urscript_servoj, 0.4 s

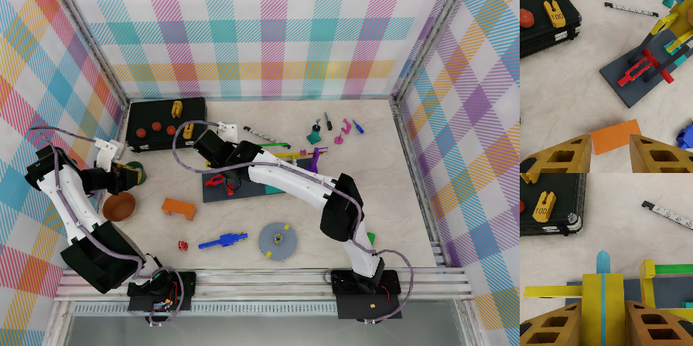R joints 59 120 115 -48 31 44, 346 110 205, 70 17 -70, 13 -99 -11, 24. L joints 41 77 74 -81 50 63, 257 355 239, 54 -55 -64, -51 -82 27, 24. Camera -163 1 960, 50 1 -87, -1 -100 -1
servoj([1.0378, 2.1011, 2.0062, -0.8453, 0.5414, 0.7691]) # right
rq_move(189) # right
servoj([0.7075, 1.3449, 1.2877, -1.4201, 0.8765, 1.1032]) # left
rq_move(189) # left

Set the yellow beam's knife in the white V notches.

servoj([1.0474, 2.1414, 1.9802, -0.8244, 0.5733, 0.7612]) # right
rq_move(255) # right
rq_move(188) # left
